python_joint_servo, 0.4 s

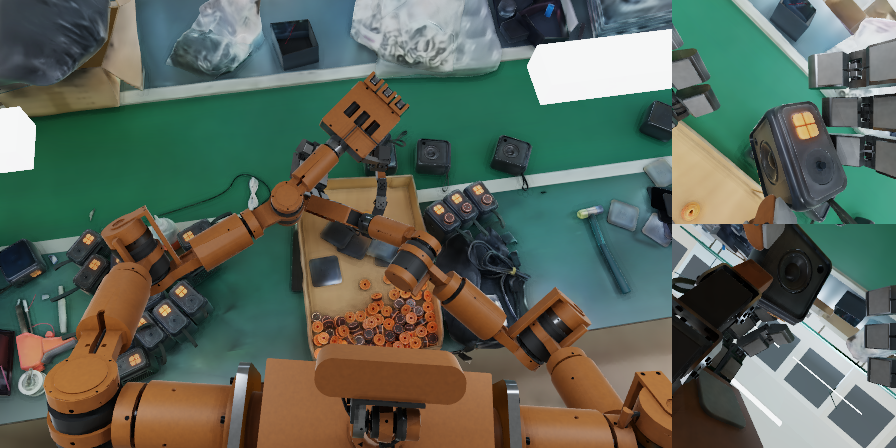R joints 141 -99 -143 -72 -142 -49 64, 601 25 193, 85 -46 26, -36 -87 -35, 99, tips -129 -37 143, -205 -148 122, -184 -181 119, -157 -207 106. L joints -142 -84 -25 67 -129 16 -81, 645 0 227, 5 16 -99, 98 17 8, 41, tips -137 55 132, -152 122 125, -122 144 121, -81 153 114. Camera -46 55 1355, 39 2 -92, 6 -100 1
right.servo_j([2.469, -1.720, -2.490, -1.250, -2.479, -0.859, 1.110])
right.gripper.move(0.099)
right.move_thumb(-0.129, -0.037, 0.143)
right.move_index(-0.205, -0.148, 0.122)
right.move_middle(-0.184, -0.181, 0.119)
right.move_ring(-0.157, -0.207, 0.106)
left.servo_j([-2.470, -1.472, -0.430, 1.168, -2.258, 0.273, -1.408])
left.gripper.move(0.041)
left.move_thumb(-0.137, 0.055, 0.132)
left.move_index(-0.152, 0.122, 0.125)
left.move_middle(-0.122, 0.144, 0.121)
left.move_ring(-0.081, 0.153, 0.114)

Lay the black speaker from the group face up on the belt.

right.servo_j([2.523, -1.692, -2.503, -1.225, -2.426, -0.876, 1.096])
right.gripper.move(0.102)
right.move_thumb(-0.129, -0.037, 0.144)
right.move_index(-0.210, -0.151, 0.119)
right.move_middle(-0.189, -0.184, 0.116)
right.move_ring(-0.162, -0.210, 0.103)
left.gripper.move(0.038)
left.move_thumb(-0.136, 0.055, 0.132)
left.move_ring(-0.081, 0.152, 0.114)
